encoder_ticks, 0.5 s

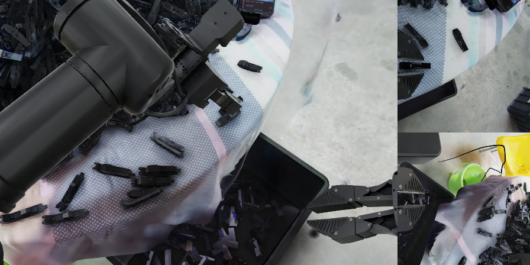R joints -44 -76 52 -132 -51 40 36, 376 -119 91, 12 66 -75, 98 -18 0, 19. L joints -77 20 -74 -66 50 59 -25, 615 0 42, 28 -42 -86, -84 -55 0, 20. Camera 225 63 650, 47 -1 -89, -1 -100 0
1552,1185,2639,551,1464,2499,2459,19,1167,2274,1204,1301,2618,2719,1758,20

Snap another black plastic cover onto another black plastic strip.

1552,1185,2639,551,1464,2499,2459,19,1169,2225,1185,1389,2593,2680,1737,0
